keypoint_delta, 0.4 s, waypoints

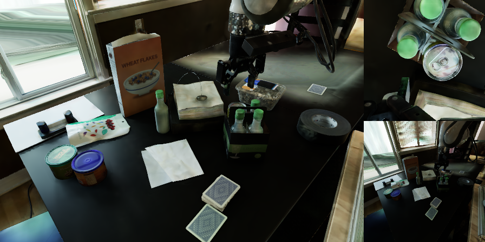R 155 334 598, 1 100 0, -90 1 -44, 82. Camera 534, -2 59 81, 100 3 0

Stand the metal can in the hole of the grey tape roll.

R496504504495501498504499499
